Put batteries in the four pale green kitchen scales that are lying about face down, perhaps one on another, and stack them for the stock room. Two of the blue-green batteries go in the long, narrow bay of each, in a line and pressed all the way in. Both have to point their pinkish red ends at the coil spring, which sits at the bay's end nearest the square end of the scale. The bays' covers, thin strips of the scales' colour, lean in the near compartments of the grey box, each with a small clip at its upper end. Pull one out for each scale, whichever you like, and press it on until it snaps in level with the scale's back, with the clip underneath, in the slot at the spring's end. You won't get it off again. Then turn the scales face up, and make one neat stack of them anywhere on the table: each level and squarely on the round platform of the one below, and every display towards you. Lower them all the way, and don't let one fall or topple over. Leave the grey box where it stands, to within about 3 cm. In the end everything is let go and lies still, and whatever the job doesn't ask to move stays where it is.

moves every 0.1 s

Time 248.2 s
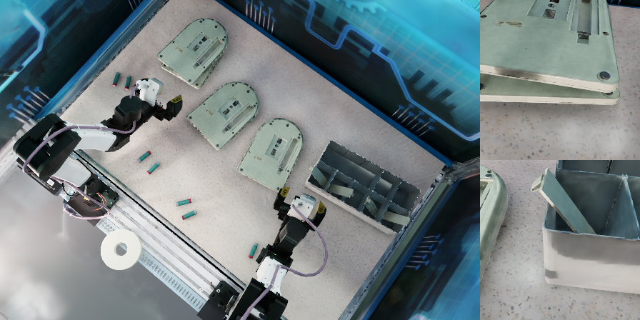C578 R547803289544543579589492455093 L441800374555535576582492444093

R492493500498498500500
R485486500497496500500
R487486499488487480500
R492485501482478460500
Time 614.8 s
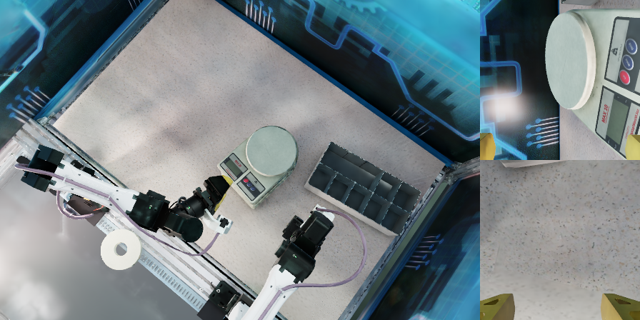C578 R544784262527592529578496437043 L489764290575541552473591467070

L495494495497503502500
L497497496498503503500
L498496496498503502500
L499495496497503501500
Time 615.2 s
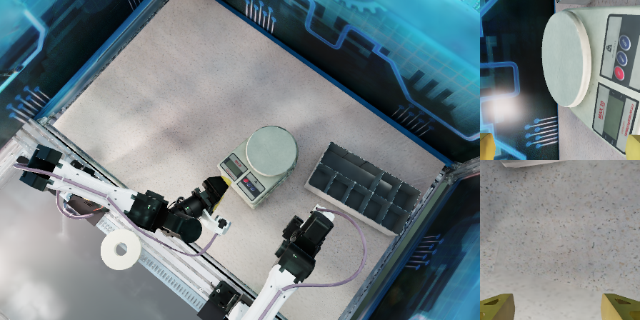C578 R544784262527592529578496437043 L488765290574543551470590468070

L500493496497502500500
L500491497
L500491499
L500494500
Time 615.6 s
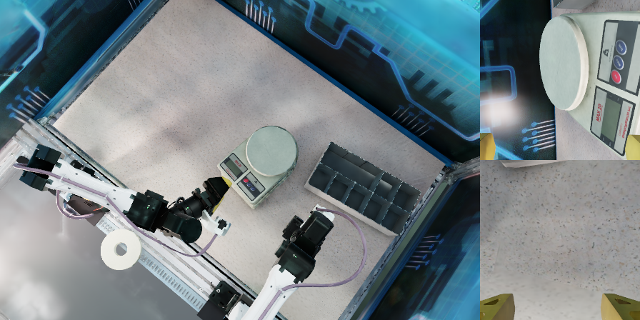C578 R544784262527592529578496437043 L488764289575544549469589466070

L499496500
L499496500
L500497501
L500498500
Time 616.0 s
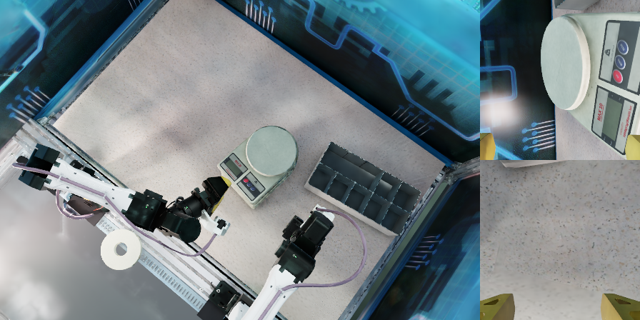C578 R544784262527592529578496437043 L488763289575544549470589466070

hold
hold
hold
hold
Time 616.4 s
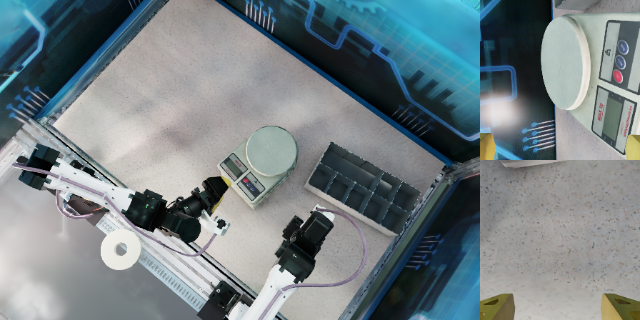C578 R544784262527592529578496437043 L488763289575544549470589466070

hold
hold
hold
hold
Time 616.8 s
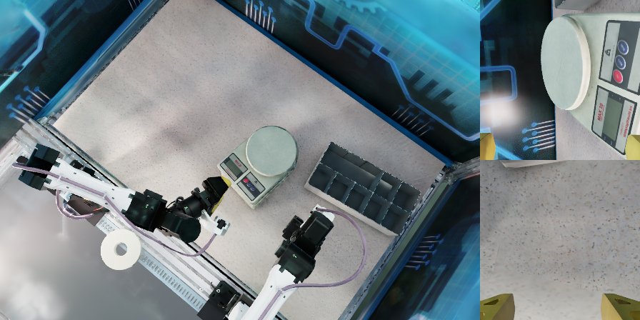C578 R544784262527592529578496437043 L488763289575544549470589466070

hold
hold
hold
hold
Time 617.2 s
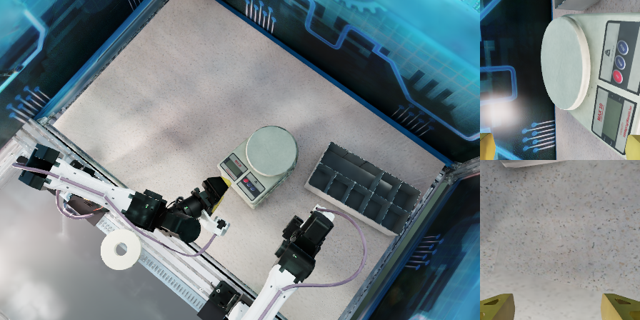C578 R544784262527592529578496437043 L488763289575544549470589466070

done
